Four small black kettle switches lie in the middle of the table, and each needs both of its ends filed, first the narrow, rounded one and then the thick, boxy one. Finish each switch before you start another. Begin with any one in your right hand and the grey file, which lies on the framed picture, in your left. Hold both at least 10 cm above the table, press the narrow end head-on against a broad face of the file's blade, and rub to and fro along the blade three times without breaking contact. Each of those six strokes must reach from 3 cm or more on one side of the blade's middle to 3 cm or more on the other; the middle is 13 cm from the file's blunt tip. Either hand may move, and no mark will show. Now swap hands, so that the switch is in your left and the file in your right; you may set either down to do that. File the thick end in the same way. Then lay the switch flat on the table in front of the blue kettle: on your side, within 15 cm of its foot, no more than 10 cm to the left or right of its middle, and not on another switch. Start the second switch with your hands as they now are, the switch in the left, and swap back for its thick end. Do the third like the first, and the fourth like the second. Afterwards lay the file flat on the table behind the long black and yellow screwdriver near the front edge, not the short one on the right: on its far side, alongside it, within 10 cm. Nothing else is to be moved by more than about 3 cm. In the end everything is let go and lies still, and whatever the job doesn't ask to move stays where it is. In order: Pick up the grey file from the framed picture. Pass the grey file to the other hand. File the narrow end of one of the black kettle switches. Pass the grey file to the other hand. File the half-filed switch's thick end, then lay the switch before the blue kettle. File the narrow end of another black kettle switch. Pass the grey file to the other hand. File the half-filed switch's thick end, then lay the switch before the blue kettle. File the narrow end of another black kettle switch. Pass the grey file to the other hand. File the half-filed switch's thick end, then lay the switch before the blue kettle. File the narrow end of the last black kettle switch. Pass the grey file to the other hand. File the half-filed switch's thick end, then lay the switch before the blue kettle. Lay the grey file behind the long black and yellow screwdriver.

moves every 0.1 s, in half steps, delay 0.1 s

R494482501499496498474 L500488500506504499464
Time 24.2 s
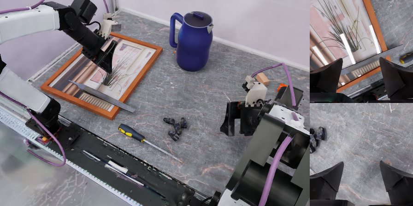C551 R560662360473572564596519518084 L451648417549585520561483423083

R486464503497492499474 L500478500514506497464
R462452514498486497481 L499460503523512496475
R440440528501480493500 L498444505534516495500
R431440532502478492500 L499438507538518495500
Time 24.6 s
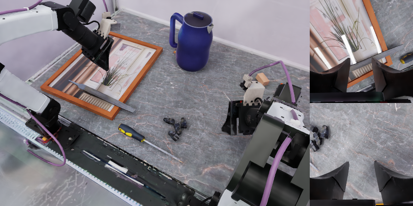C551 R556660360470574561595520522059 L450646417550584523560486421048

R426452532501482493500 L499438510539518497500
R426464532499486494500 L496442514539518497500
R421474535499488494500 L495442516540518498500
R444476531502492495500 L497452515531516499500
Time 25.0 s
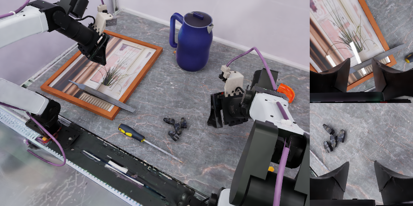C551 R543656364465576555592518534059 L449639418553578532554498416048

R447476536503494494500 L497450520534514499500
R445476542503494494500 L496446525536514498500
R427476550505490493500 L493438529540516498500
R443478545506492494500 L497440527537512498500
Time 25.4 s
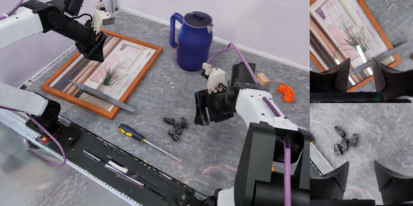C551 R532656365463579549590517541059 L448635418555575537549508413048

R445478549507494496500 L495436532539512497500
R442478553509494495500 L494432535542512497500
R425476558509490495500 L493426541546514497500
R436476549510492497500 L497430536542512497500
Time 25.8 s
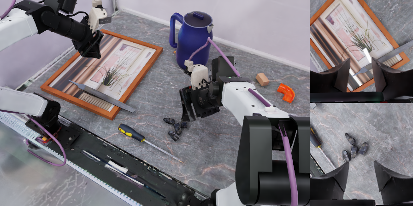C551 R522656369461581545587516547059 L446631420556571543544518412048

R439476550510492497500 L499428535544512496500
R438476553510494497500 L497426536545512498500
R420476558510488494500 L495418540549512498500
R431476549510490497500 L496426534544510496500
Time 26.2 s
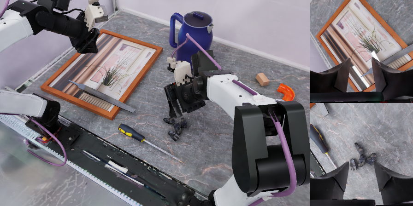C551 R512656373460582541583514553059 L444627423557566549539530413048

R433478548510492497500 L496426534545512498500
R431476549510492497500 L496424534546512500500
R415478554510488497500 L495422537548512501500
R427480542508490498500 L499430530541512500500
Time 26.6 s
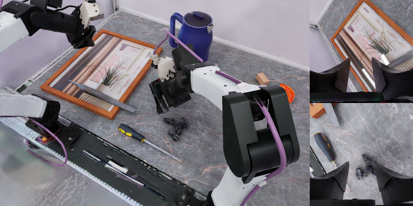C551 R501656377459583539579511560059 L442622426557560556536544417048

R433482540508492498500 L499428530544512501500
R431482541507492496500 L498426529544512501500
R413480546507488496500 L496420530548512503500
R428482535505490497500 L498430526541510500500
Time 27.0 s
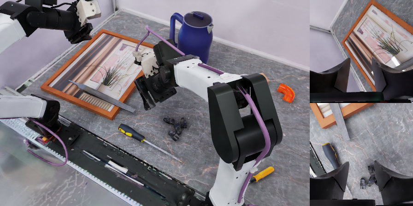C551 R490656382458583537575509565059 L440617429558553562532556423048

R431484532505490497500 L498430526542510502500
R432486531503490496500 L497430527543510504500
R415482540505488497500 L493426529547510506500
R428486531505490497500 L496436523540510505500
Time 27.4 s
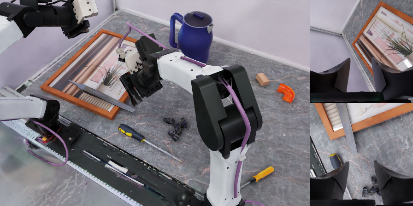C551 R479655386457583534570507571059 L438611432558546567528567431048

R429490525505490497500 L496436523541510505500
R430488527504488495500 L496436523542510506500
R416486538505486497500 L493432524546508509500
R430488530505488497500 L496438518540508505500
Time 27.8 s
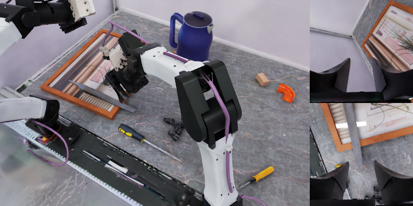C551 R468655390456584532566506575059 L436606435558539572523577440048

R433500523504486495500 L497436520541508507500
R435508522503484494500 L494434522543506508500
R419510536506482494500 L490430524547506511500
R422526532506480494500 L487422526553504514500
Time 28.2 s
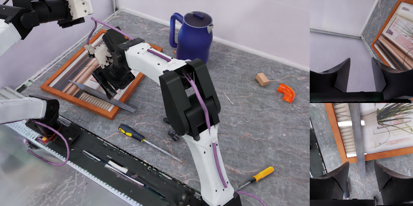C551 R457657395455584530561504579059 L435602438557532576519585451048

R436536521506482494500 L487416526557504516500
R459532513506486494500 L489420522552506515500
R477512513505490497500 L491422521549504514500
R484492513507494501500 L490424519546504513500
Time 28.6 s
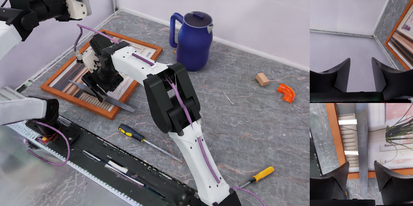C551 R448665397455586526554503584059 L432596441556522580512593466048

R485480515508496502500 L494430517544504514500
R486480512508496502500 L494440515539502513500
R488480511508496502500 L496446514534502511500
R487484510508496502500 L497452511530502509500
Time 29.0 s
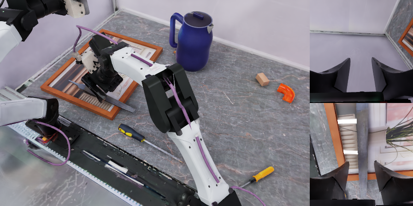C551 R448665398455586526553502585059 L430590444555513583505598481048

R490488508505498502500 L495454512530502509500
R491492505 L495456512529502507500
R493494504 L497456511527502508500
L498460508523502505500
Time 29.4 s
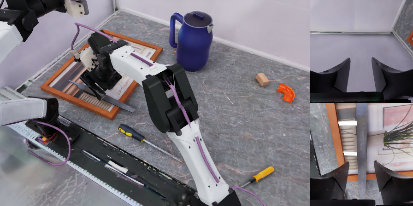C551 R447662399454585527552501585059 L429587445554509584502599489048

R501506497 L500464504521502504500
R502506499 L501468502517502502500
R502506499 L501472502514502501500
R502506499 L500474500513502502500
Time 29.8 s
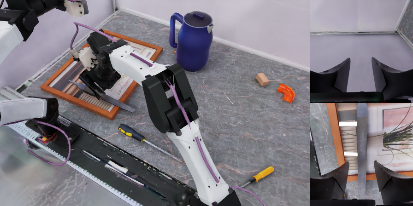C551 R446662399454584528552500585059 L429585446554506584500600493048

R502504499 L500476500512500500500
L500480500510500501500
L500484500507500501500
L500492500
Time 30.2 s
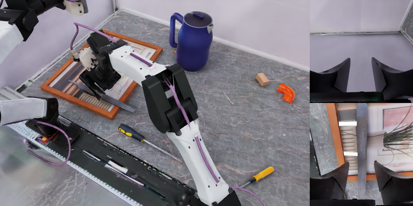C551 R446663399454585528552500585059 L429583446555503584499600497048

hold
hold
hold
hold
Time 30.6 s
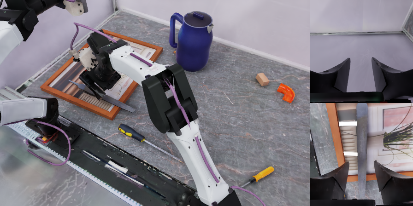C551 R446663399454585528552500585059 L429582446555501584499600499048

R497508502
R491514505
R488526507
R485530510500498500500
R482522512
R483504514506498503500
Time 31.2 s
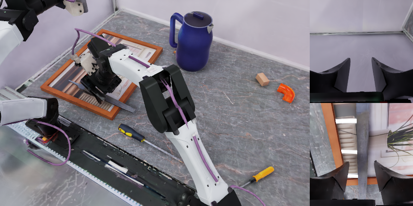C551 R447669398456587525552502585059 L429582446555501584499600499048

R483494514508498507500
R483500511507498505500
R487508510505498504500
R491516505
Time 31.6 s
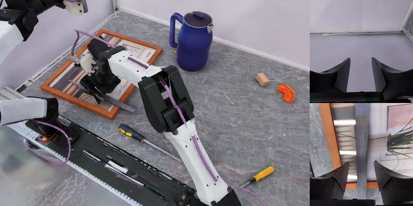C551 R445669400455585527552501585059 L429582446555501584499600499048

R494522501
R495520498
R495520498
R496520497
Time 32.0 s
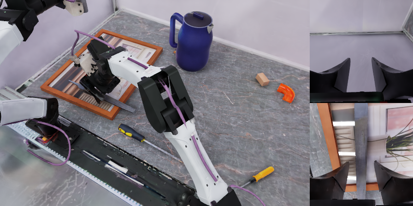C551 R445670401454585527552500585059 L429582446555501584499600499048

R498520497
R498520497
R498520497
R498520497
R498520497
R498520497
R498520497
R498520497500496500460
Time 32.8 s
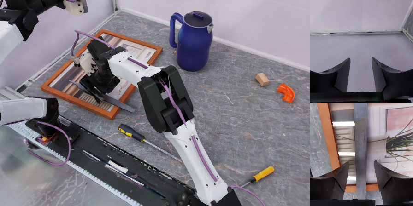C551 R445670401454585527552500585059 L429582446555502584499600498048

R498520497500496500460
R496520493498496501460
R501520493496498497476
R503520494498498497476
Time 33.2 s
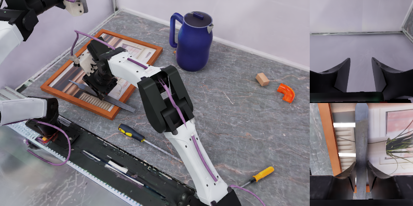C551 R444670401453584528551500586024 L429582446555502584499600498048

R503520494498498497476
R503520494
R503520494
R503520494
R503520494
R503520494
R503520494
R503520494
R503520494
R500504496500498500490
R499488498503498501490
R497458499507498505490
R497428502512498509490
R495418503515498510490
R501390502518498513490
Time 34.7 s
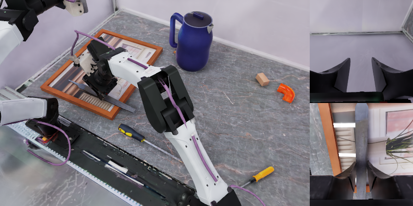C551 R444670401453584528551500586024 L429582446555502584499600498048

R506362503522498515490
R506362506522500515490
R528362505522500515490
R554380502520500512490
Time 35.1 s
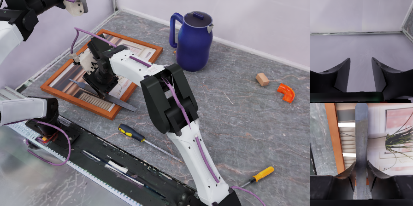C551 R446664399452583529551499586024 L429582446555502584499600498048

R572400494516500507490
R582408500514502508490 L507508492500506500510
R584408504515502510490 L515516482500510500510
R586412498513500511490 L519524473500514500507
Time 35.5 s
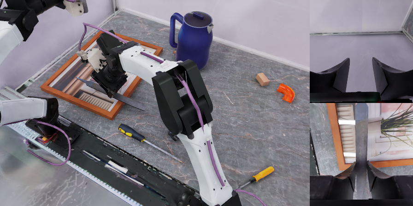C551 R457660395455584530552498585024 L429582446555502583499600498054

R557414500514496513490 L518524474500512500500
R554416498514496513490 L527532462502520499500
R558422493513494511490 L537542452502528499500
R573428483510496510490 L547556440502534499500
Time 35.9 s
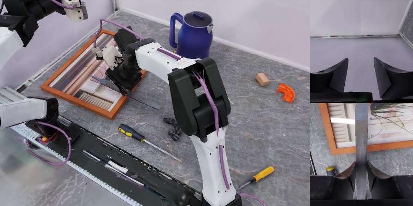C551 R468656394457585530554497584024 L431586443560503580499600498057

R559428490510496510490 L540538448503530498500
R564424492511498512490 L543532446506532499500
R562422488510496510490 L549534443506534499500
R574426477506494510490 L554550436503538498500
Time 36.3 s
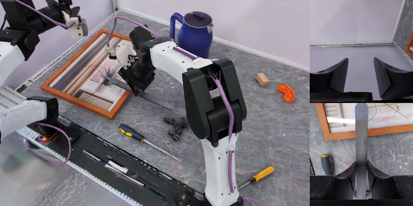C551 R480654392457585530554497584024 L436594435569503572499600497057

R559430483508496510490 L546540447502532499500
R559426483508496510490 L543536446503532498500
R558422477506494510490 L545540445503532498500
R567418472504494511490 L551556435502538499500
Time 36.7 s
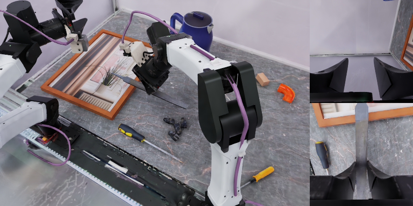C551 R491649391458585530556498583024 L442600427579502561499600498057

R554424474506496510490 L542546447502530499500
R555418476506496510490 L541538445503530498500
R552414474506494510490 L541540443503532498500
R557406471504494511490 L546554435502536499500
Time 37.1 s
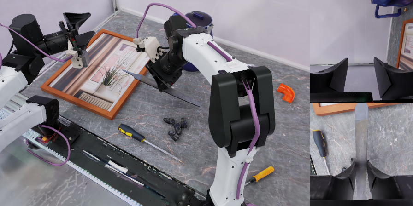C551 R501644388458586529556499583024 L448607419587501549499600500057

R546408479506496510490 L536546450500528500500
R534404488511496512490 L538544449502530499500
R520408487511494512490 L539544446502530499500
R518414483511494512490 L545558436502536499500
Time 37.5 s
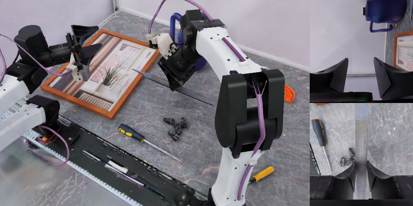C551 R510639386458587527557502582024 L453614411594501535499600500057

R513420486511494512490 L535544448502528499500
R509430491513496511490 L539538451503528498500
R499434494513496511490 L546534451503528498500
R491438496514496513490 L558544443503532498500
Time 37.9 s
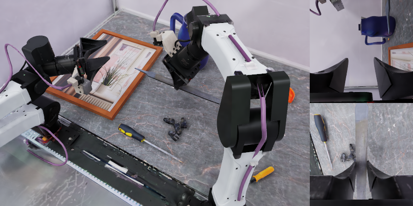C551 R512637385458587525557503582024 L460621403598501520499600499057

R490438499514496513490 L542536461502522499500
R490438499516496512490 L547524474503520498500
R491438500516496512490 L556510478506520494500
R493442499515498510490 L571512475506524494500
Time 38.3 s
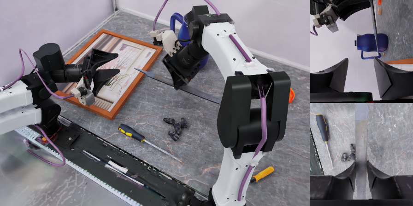C551 R512635384456586525556504583024 L468627395600503503497600498057

R496458500511498508490 L557508475506520494500
R498484501 L544484485511514487500
R500506500 L538462490515512482500
R501516502 L542466488512514484500
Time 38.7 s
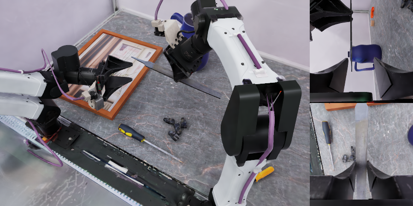C551 R511627384452582532555500584024 L477633392599506491493600495057

R501516502 L542468488509514488500
R502516503 L536460491511512487500
R502516503 L528450493514510483500
R502516503 L527458494510510485500
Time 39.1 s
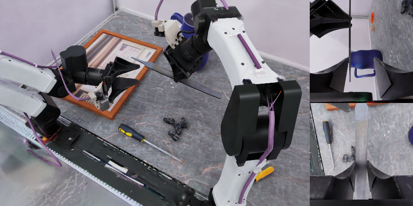C551 R511627384452582531555500584024 L483634391599506485493600495057

R502514503 L521470493508510489500
R501512502 L522472490506510490500
R501506502 L521470488508510489500
L521472488507510492500
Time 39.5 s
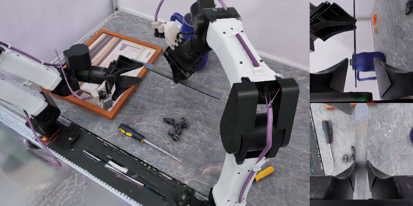C551 R511628384452583530555501584024 L486633390598504482495600497057

L516474491505508493500
L512474493505506493500
L508478493505506493500
L508480493503506494500
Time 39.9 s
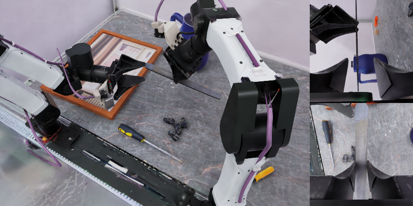C551 R511628384452583530555501584024 L487632390598503481496600498057

L505480493503506494500
L506480494504504495500
L504482495504504495500
L503488496
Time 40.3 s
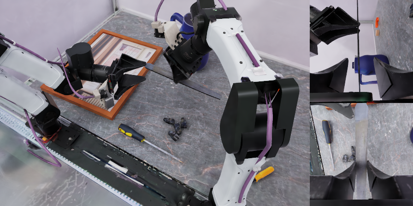C551 R511628384452583530555501584024 L488631390598502479497600499057

L501496497
hold
hold
hold
